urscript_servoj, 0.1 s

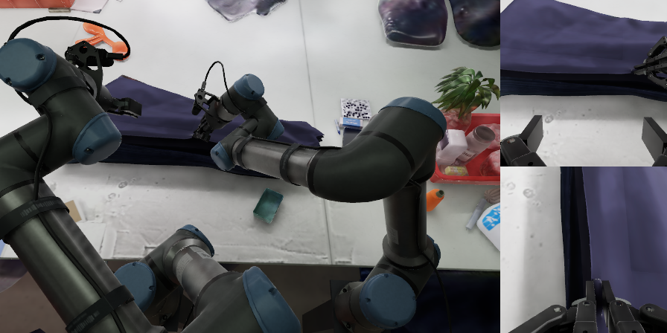R joints -41 -119 -97 -23 111 -32, 512 224 162, 5 60 -80, 100 -8 0, 9. L joints -45 -53 -111 -86 71 41, 366 361 433, 47 1 -88, -2 -100 -2, 88. Camera -110 28 1009, 51 1 -86, 4 -100 1
servoj([-0.7109, -2.0764, -1.6944, -0.3981, 1.9387, -0.5510]) # right
rq_move(229) # right
servoj([-0.7890, -0.9203, -1.9299, -1.4946, 1.2435, 0.7229]) # left
rq_move(0) # left

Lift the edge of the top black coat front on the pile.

servoj([-0.7181, -2.0604, -1.6640, -0.4464, 1.9436, -0.5570]) # right
rq_move(255) # right
